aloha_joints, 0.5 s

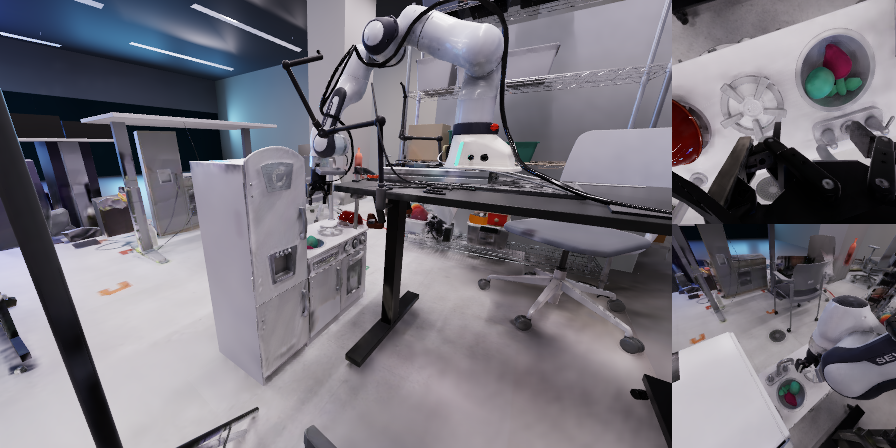R joints 8 61 2 -102 1 166 19, 599 112 168, 3 4 -100, 20 98 5, 76. Camera -240 977 434, 62 -73 -29, -77 -64 0
[0.136, 1.063, 0.034, -1.779, 0.016, 2.889, 0.339, 0.87]

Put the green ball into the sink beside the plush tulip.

[0.080, 0.870, 0.038, -1.919, -0.090, 2.797, 0.148, 0.92]
